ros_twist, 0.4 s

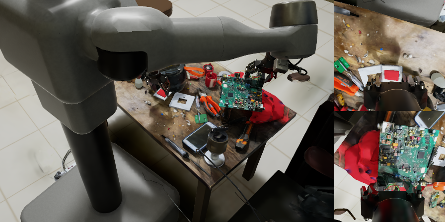R 608 -262 130, 16 32 -93, -56 81 18, 74. L 375 21 53, 27 -6 -96, -14 98 -10, 55. Camera -325 -591 947, 52 44 -73, 64 -77 0

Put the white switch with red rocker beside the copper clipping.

right_twist: {linear: {x: 0.000, y: 0.000, z: 0.000}, angular: {x: 0.00, y: 0.00, z: 0.00}}
right_gripper: {position: 0.033}
left_twist: {linear: {x: -0.091, y: 0.169, z: -0.002}, angular: {x: 0.00, y: 0.02, z: -0.21}}
left_gripper: {position: 0.014}
